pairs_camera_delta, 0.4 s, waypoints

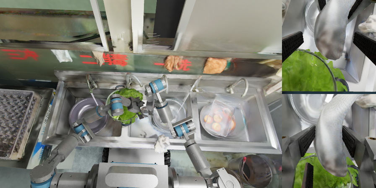R 84 117 1163, 13 39 91, -19 91 -36, 49. L 32 115 1168, 48 27 84, 20 90 -40, 92. Camera 1277, 2 -42 -91

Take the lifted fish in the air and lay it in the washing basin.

R: position x=+0 y=+0 z=+0 rotation rx=+0.1 ry=+0.0 rz=+0.0 grip=-6 | L: position x=+0 y=+0 z=+0 grip=-16
